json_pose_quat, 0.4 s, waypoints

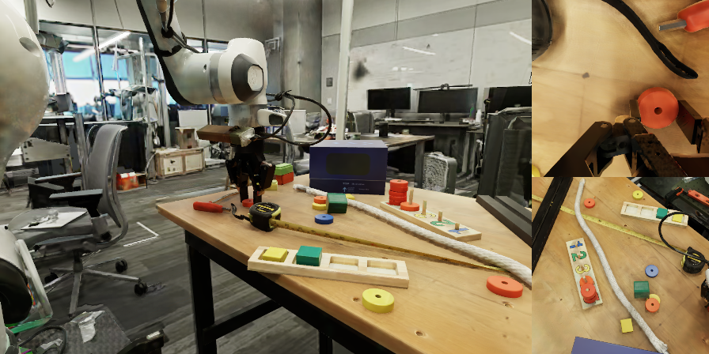R 519 306 16, 0 0 -100, -16 99 0, 36. Camera 63 -305 233, 62 75 -21, 77 -64 -2
{"arm": {"position": [0.519, 0.306, 0.016], "rotation": [0.000, 0.078, -0.997, -0.001], "gripper": 0.036}}

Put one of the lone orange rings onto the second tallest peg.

{"arm": {"position": [0.552, 0.258, 0.120], "rotation": [0.002, 0.190, -0.982, 0.001], "gripper": 0.000}}
